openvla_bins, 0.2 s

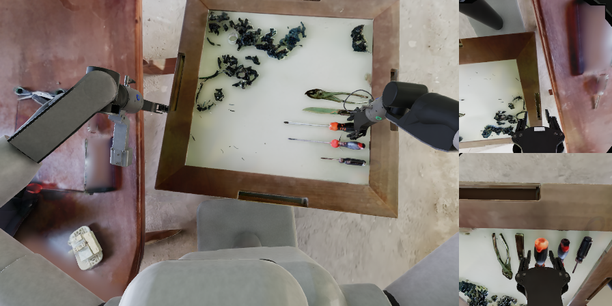R 394 -85 882, -7 18 98, -12 97 -19, 49. L -213 -127 779, 11 -5 99, -98 -18 10, 48. Camera 893, -7 -20 -98

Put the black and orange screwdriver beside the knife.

128 127 128 128 128 128 179 128 128 128 128 128 128 176
